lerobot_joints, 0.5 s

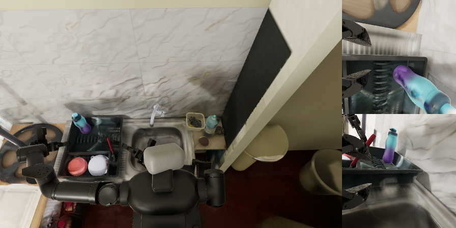R joints -31 -9 83 -100 -96 -24 -35, 375 268 105, 59 71 -38, 1 -48 -88, 56. L joints 69 94 47 -55 82 32 -44, 413 690 103, 55 -19 -81, -1 -98 22, 55. Camera -158 -23 1375, 52 -2 -85, -4 -100 1
{"right_j1.pos": -30.9, "right_j2.pos": -9.4, "right_j3.pos": 82.6, "right_j4.pos": -100.4, "right_j5.pos": -96.1, "right_j6.pos": -24.3, "right_j7.pos": -34.7, "right_grip.pos": 60, "left_j1.pos": 69.1, "left_j2.pos": 94.1, "left_j3.pos": 47.3, "left_j4.pos": -54.8, "left_j5.pos": 81.7, "left_j6.pos": 32.0, "left_j7.pos": -43.7, "left_grip.pos": 60}

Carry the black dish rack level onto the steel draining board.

{"right_j1.pos": -30.2, "right_j2.pos": -12.0, "right_j3.pos": 83.1, "right_j4.pos": -104.7, "right_j5.pos": -95.2, "right_j6.pos": -24.8, "right_j7.pos": -36.1, "right_grip.pos": 61, "left_j1.pos": 64.4, "left_j2.pos": 90.6, "left_j3.pos": 49.7, "left_j4.pos": -57.8, "left_j5.pos": 76.6, "left_j6.pos": 35.7, "left_j7.pos": -44.4, "left_grip.pos": 60}
